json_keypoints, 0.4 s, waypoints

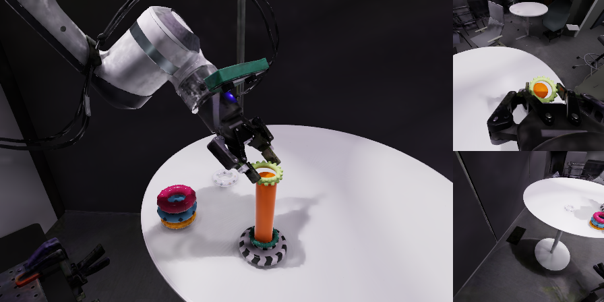R 527 -237 209, 9 -76 -64, -99 -12 1, 65. Camera 189 -489 481, 60 63 -48, 72 -70 -2
{"arm": {"points": [516.4, -145.9, 286.4, 569.0, -231.9, 208.6, 484.3, -242.2, 209.6]}}

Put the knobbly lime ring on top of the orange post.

{"arm": {"points": [524.1, -148.0, 188.3, 555.9, -237.2, 111.3, 511.6, -241.9, 111.4]}}
